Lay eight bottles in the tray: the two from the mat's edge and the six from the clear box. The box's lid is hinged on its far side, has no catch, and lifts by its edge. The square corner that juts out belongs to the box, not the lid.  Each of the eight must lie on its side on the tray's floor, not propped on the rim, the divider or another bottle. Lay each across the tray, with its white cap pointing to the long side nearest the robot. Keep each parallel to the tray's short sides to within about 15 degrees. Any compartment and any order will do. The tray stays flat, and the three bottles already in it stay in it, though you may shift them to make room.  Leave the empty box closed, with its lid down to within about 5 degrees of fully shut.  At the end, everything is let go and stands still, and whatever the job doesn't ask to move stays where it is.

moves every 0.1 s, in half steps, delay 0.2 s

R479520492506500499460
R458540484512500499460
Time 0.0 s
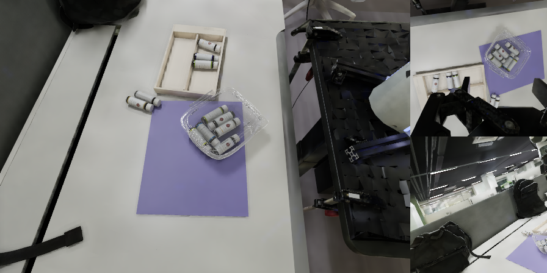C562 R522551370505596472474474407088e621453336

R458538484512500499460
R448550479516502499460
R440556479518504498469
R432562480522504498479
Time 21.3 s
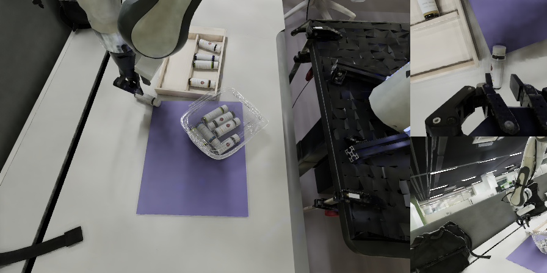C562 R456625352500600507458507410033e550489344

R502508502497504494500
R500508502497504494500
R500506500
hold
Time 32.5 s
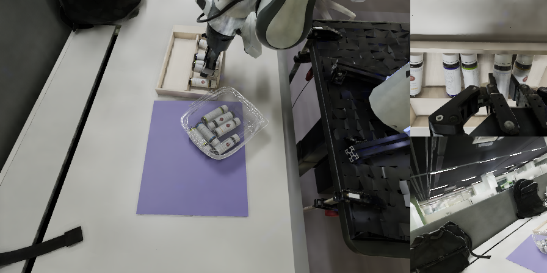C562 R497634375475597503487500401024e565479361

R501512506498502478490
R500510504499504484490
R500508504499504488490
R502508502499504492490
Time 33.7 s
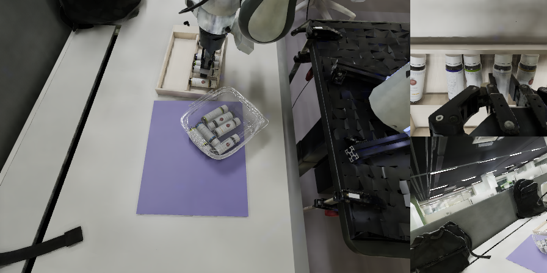C562 R498636376486599502485500401024e565479361

R502502504
R503500506
R503500506
hold
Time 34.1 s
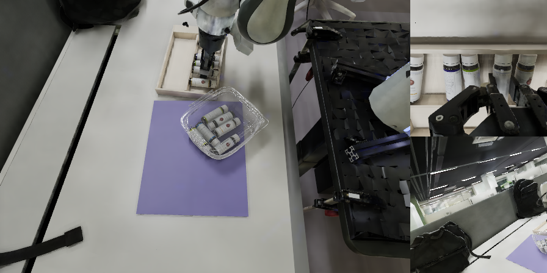C562 R498636375486599502485500401024e565479360

hold
hold
hold
hold
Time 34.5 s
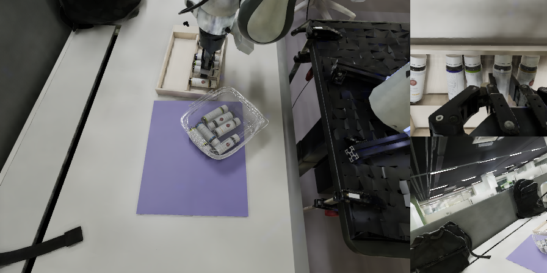C562 R498636376486599502486501401024e565479360

R506502497497498492490
R512506497497498484490
R510510497496500476490
R506514495496500474490
R502512496496500480514
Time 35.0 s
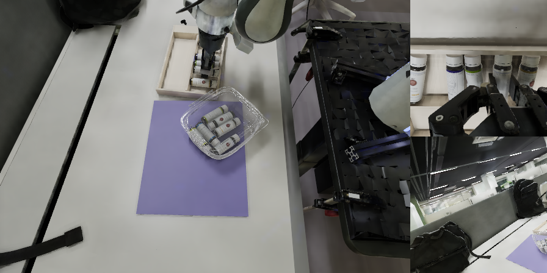C562 R499636376492600502487501401024e564479360

R500510496497500488506
R500508496497500494506
R502508496
R502506496
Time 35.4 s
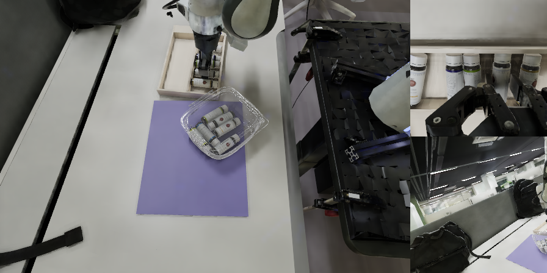C562 R499637376499600502487501401029e564480360

R502506496
R500502496
hold
hold
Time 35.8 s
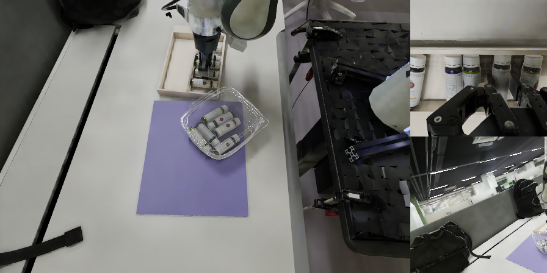C562 R499638376500600501487501401029e563480360

hold
hold
R500472500
R500442500
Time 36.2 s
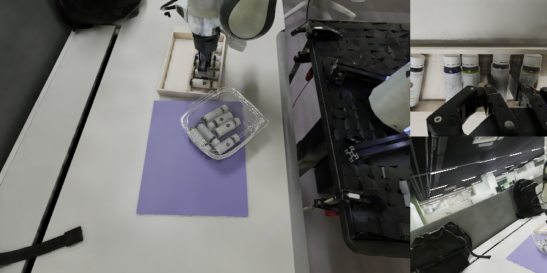C562 R499638376500600501487501401029e564480360

R502396496499488494500
R505356493501478490500
R504348459503466486540
R505356425502458482540
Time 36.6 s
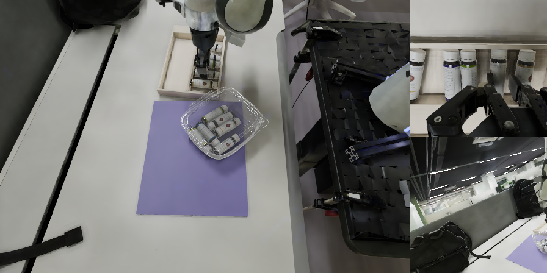C562 R498630374503600498491499400029e567476359

R507402403505462484538
R507444397505468486528
R505474401505472487518
R508490431505480491509
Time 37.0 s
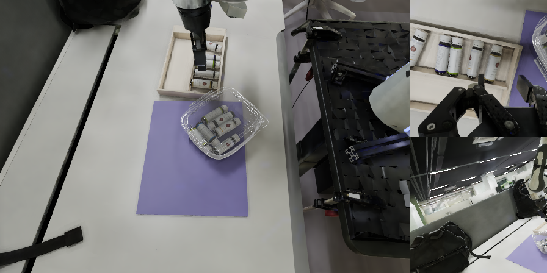C562 R496613360512599500512498401066e574468351

R504494437505482493500
R498494438507482493500
R495494428507480491500
R493494442507482493500
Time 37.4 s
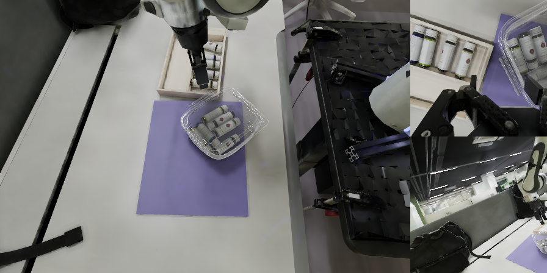C562 R497613349515599501521497402071e573467347

R490496439509482493500
R488500437509482493500
R487504429511480493500
R487504445512484495500
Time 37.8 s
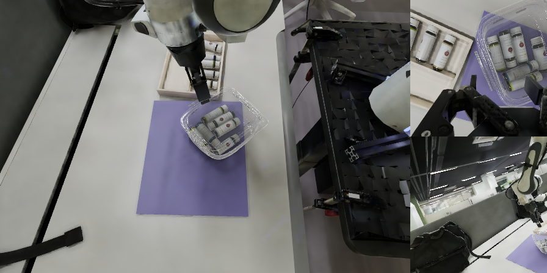C562 R496612337520598502531496405071e571468343

R487504441512486495500
R486504439514486495500
R483504429514484495500
R483504443514488497500
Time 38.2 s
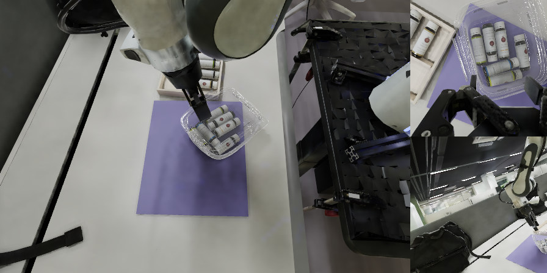C562 R496612325523597505540496409071e568469339

R483508441514486497500
R483510445514486497500
R481512450514486497500
R482512453514488497500
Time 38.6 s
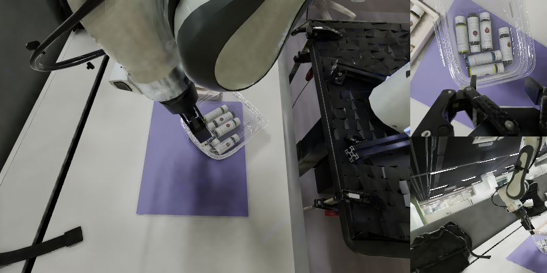C562 R495612312526596510550495413071e565472335

R483510473512492499500
R483518488512494501500
R484526499512494501500
R486530505514496501500
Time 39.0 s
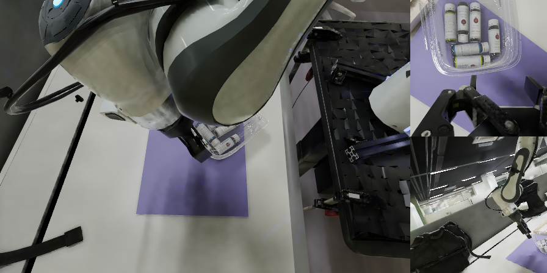C562 R494613305528595512554495416071e562474333

R488530505512496501500
R486526505512496503500
R486524505512496503500
R487522507514496503500
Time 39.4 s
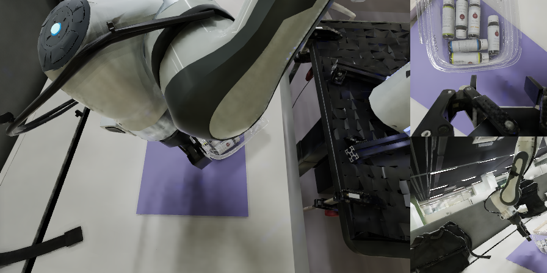C562 R494617304529595514557494418071e559477332

R487520509514496503500
R487516511513498505500
R485512513513500505500
R486506517513500507500
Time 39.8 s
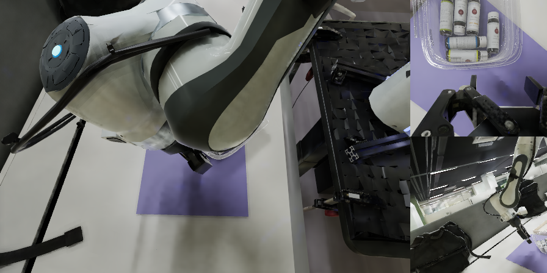C562 R494619302530594515559494420071e557479332

R486504519513500507500
R488504519513502507500
R490504517513502507500
R491502513511502505500
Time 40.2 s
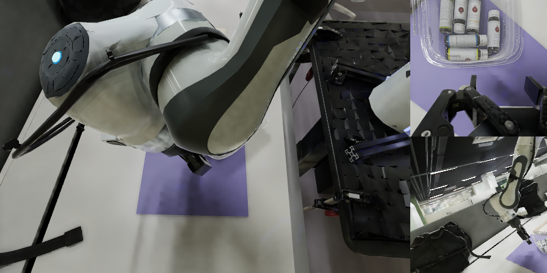C562 R493620303530594516560495420071e556480331

R495502507506502503500
R496500502
hold
hold
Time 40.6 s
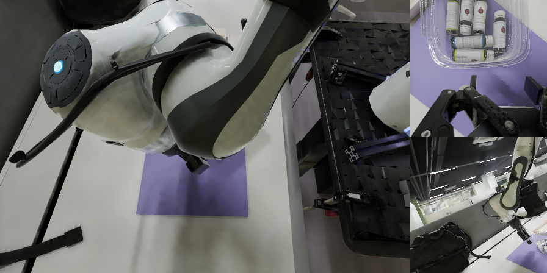C562 R492620304528594520559500419071e556480330

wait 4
R502514502
R500526504
R500534504
R498532502
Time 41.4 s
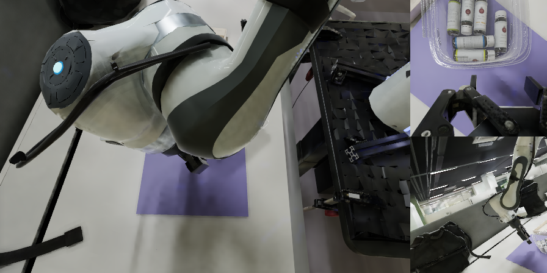C562 R492620305528594521559500419071e556480330

R496532500
R494528497
R494526497
R494526497
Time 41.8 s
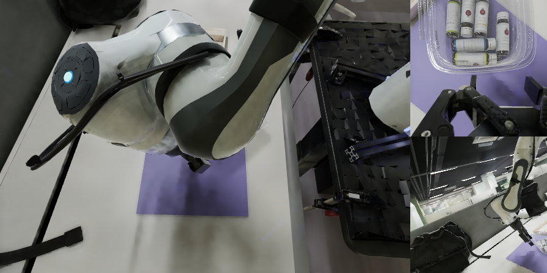C562 R494624306529593521559500419071e554482330

R496526498
R496524498
R496520498
R498516498
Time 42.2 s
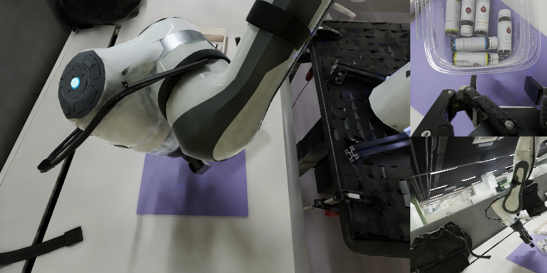C562 R493627306529593521559500419071e553483331

R496512496
R496510496
R496508496
R496508496
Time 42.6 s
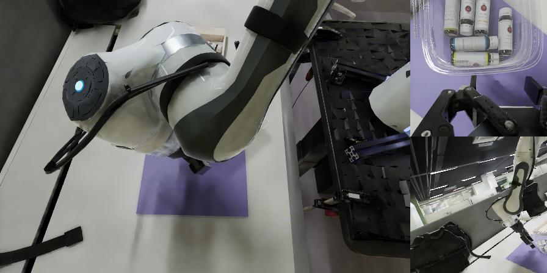C562 R494628306529593521559500419071e553484331

R496506496
R498504496
hold
hold
hold
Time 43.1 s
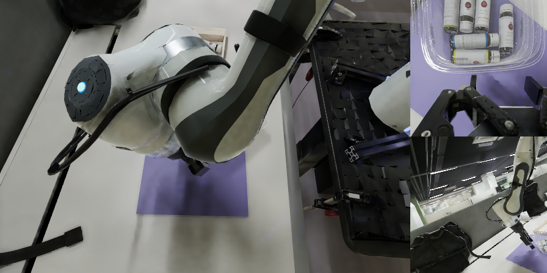C562 R493629306528594520559500419071e553484330

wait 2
R504500504
R509498507
R511498509
R513498509
R513492509
R513488509
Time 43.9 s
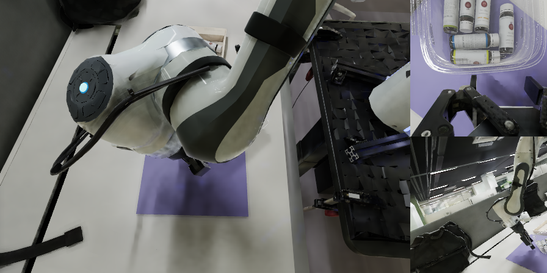C562 R493629306528594520559500419071e553484330

R513482509
R513478511
R513474513
R513472513500498500500
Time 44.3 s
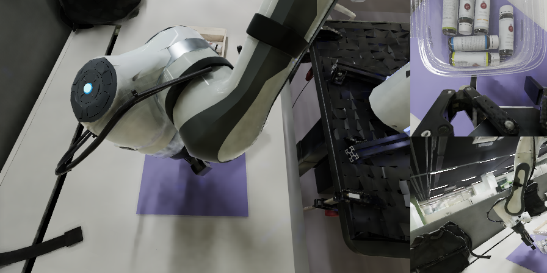C562 R494629306528594520559500419071e553484330

R516468517502494498500
R518466518502488498500
R520462520503480494500
R522460522507474489500
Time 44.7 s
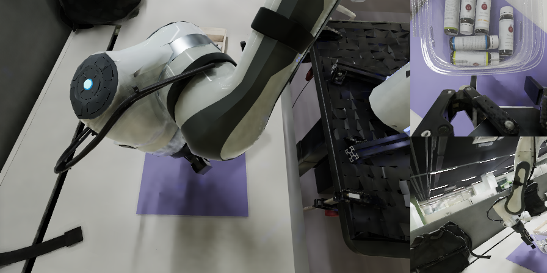C562 R494628307527594521560501420071e554482330

R526458524511466485500
R528458523514460481500
R522458522516456480500
R516458523516456480500
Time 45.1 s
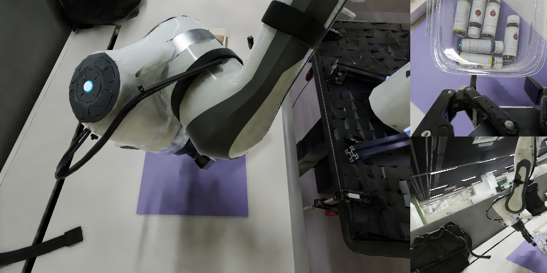C562 R495625309526592528570502428071e555481329

R496450524512460483500
R478444526511464487500
R467434533507472489500
R463426538505478491500
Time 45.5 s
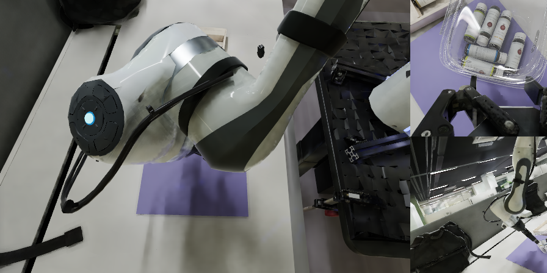C562 R495621312525588540583502444071e556480327

R458416546503486492500
R455408556501490492500
R448404571501494492500
R445406579499496492500
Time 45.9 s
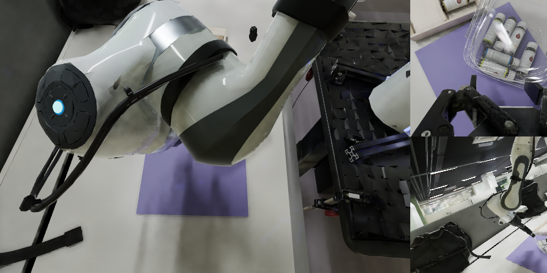C562 R488613316522587543586503449071e557478327

R445424581499498492500
R447442579497498490500
R458460566497498490500
R463476556497498490500
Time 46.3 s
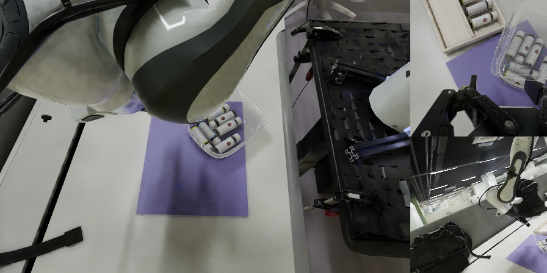C562 R478602329521587545586505450071e559477330

R468490543495498488500
R473498537495498488500
R477502530495498488500
R484502522497498490500
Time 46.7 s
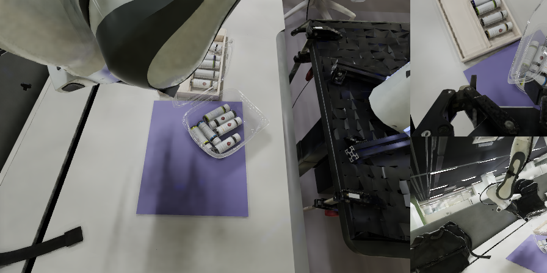C562 R472599336521587545586505450071e558478332

R488502519497498490500
R492500517497498490500
R492500517497496490500
R492500519497496490500
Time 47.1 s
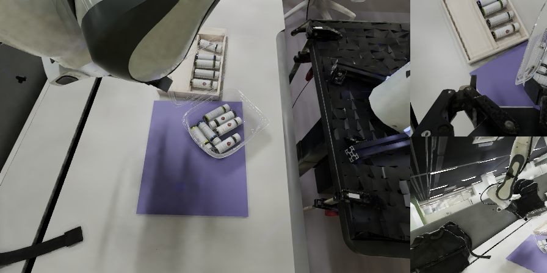C562 R469600339522587544586504449071e556480333

R490500519497496490500
R490500521497498490500
R494500519497498490500
R497498514497498490500
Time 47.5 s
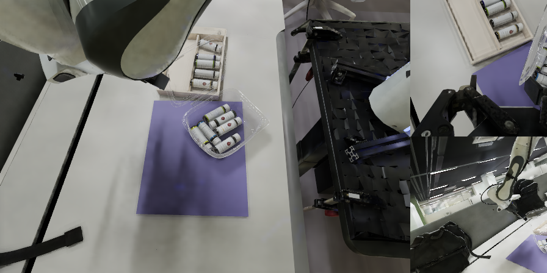C562 R468600341522587544586504450071e555482333

R501498508497496492500
R503496506499496492500
R505496506499496492500
R504496504497496492500
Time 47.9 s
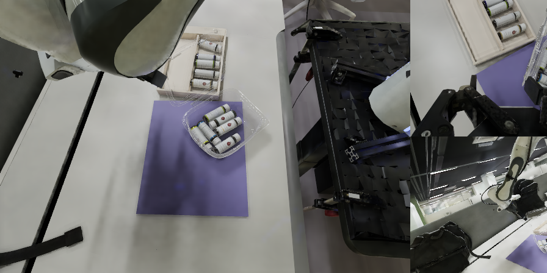C562 R467601342522587544586503449071e554483334

R504496502497498492500
R502498500497498494500
hold
R502502496
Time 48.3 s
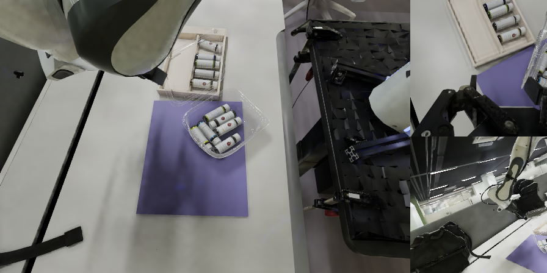C562 R467600343524586545587501451071e554483334

R502502496
hold
hold
hold
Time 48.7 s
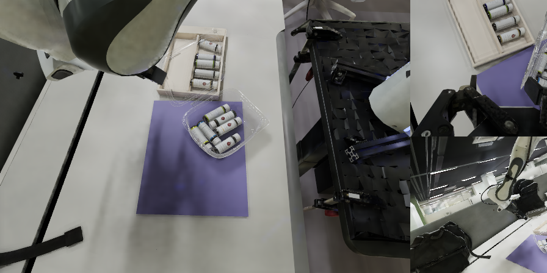C562 R467600343525586544587500451071e553483334

hold
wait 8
R518500476
R536502453
R554504433
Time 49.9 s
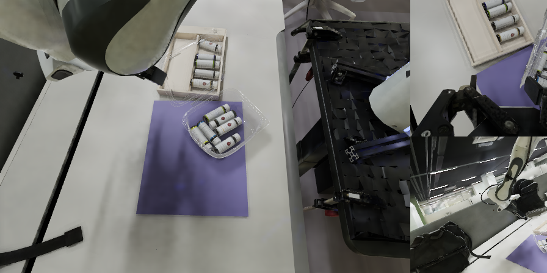C562 R467601341525587543587499451071e553483334

R569504423
R575500423504502504500
R561496446505504506500
R569500460495512509462
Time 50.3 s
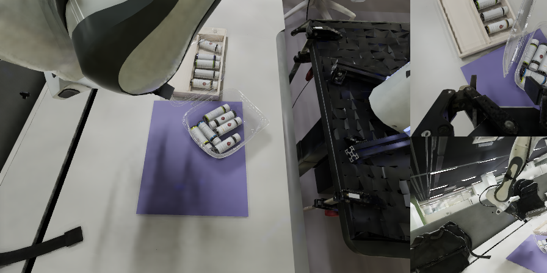C562 R475602330527587542588496452071e555481332

R577508469483522514462
R567508482483522514466
R577512491479526516476
R587514490476528518487
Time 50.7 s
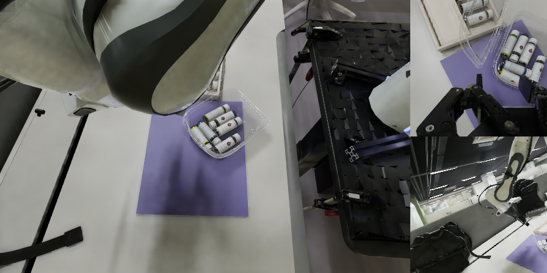C562 R482604324528589536584495447046e559477331

R579514491478526518500
R590514492478526520500
R595514489476528522500
R585510490482526520500
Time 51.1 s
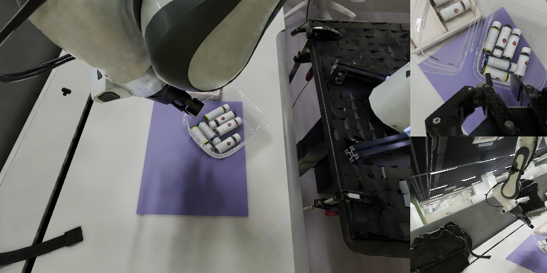C562 R492607322527594520578491438033e566471334

R586510492482524520500
R578510493482522520500
R572510493482520520500
R560506498488514517500
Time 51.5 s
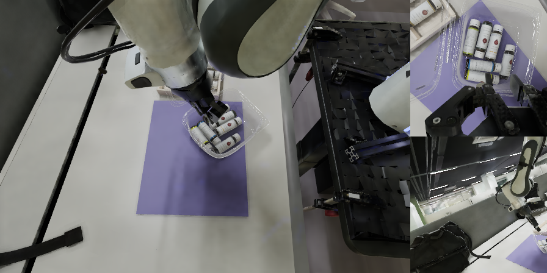C562 R504611319521598504568488428033e574465335

R546510502489512515500
R532512501491510515500
R524514500491510515500
R518514502491508513500
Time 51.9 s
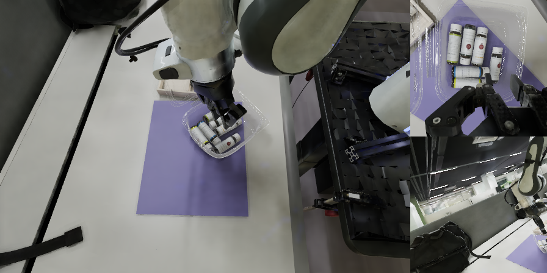C562 R509613319517598497564486424033e577463336

R516514503493506513500
R514512503493504513500
R512514501495504513500
R512514499495504511500
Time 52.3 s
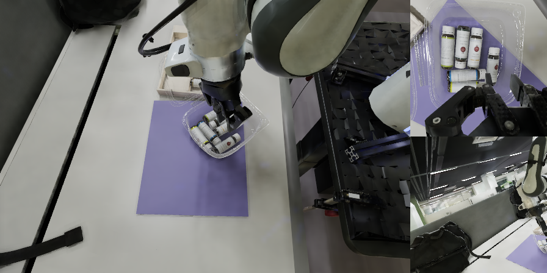C562 R511616318513599491561485422033e578463336

R510510499497504508500
R506506499497502508500
R502504502499500506500
R502502502499498506500
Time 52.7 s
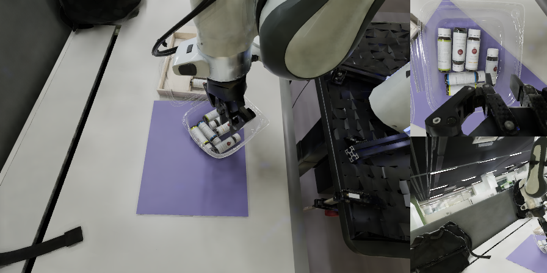C562 R513617318511599489559485421033e578463337

R500502502501498506500
R502502500501498506500
hold
hold
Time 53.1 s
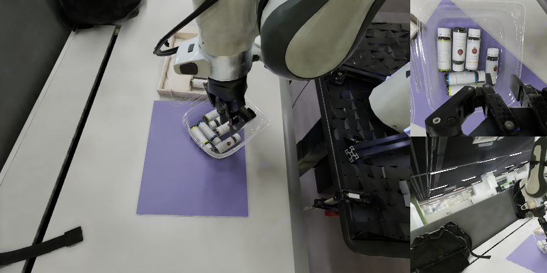C562 R513618318510599489559485421033e578463337

hold
R500496504
R498496504
R498496502
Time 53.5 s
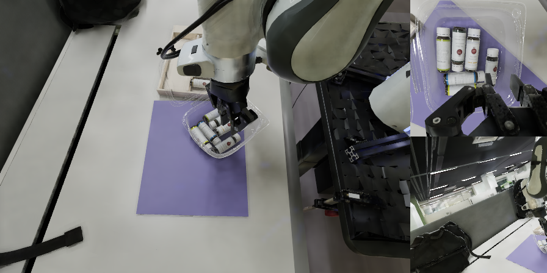C562 R513618318509599489560486421033e578463337

R500496502
hold
hold
hold
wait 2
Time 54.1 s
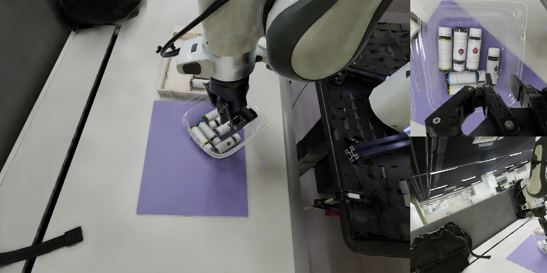C562 R513618318508599489560486421033e578463337

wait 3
R502524498500504500500
R501548494500506500500
R501568494500506500500
R499580492500508500500
R497580492500506498500
R495564492500506498500
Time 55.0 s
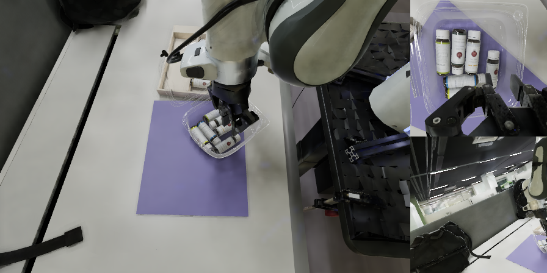C562 R514622318508599489559486421033e575464338

R491556493
R486548495
R486544495
R486542495
